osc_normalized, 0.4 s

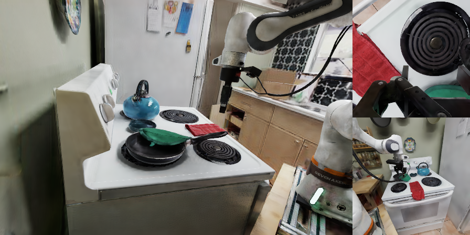R 379 171 148, -5 6 -100, -35 93 7, 70. Camera 104 813 320, 59 -74 -32, -75 -65 13

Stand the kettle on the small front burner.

[-0.066, 0.455, -0.130, -0.038, -0.071, 0.533, -0.39]
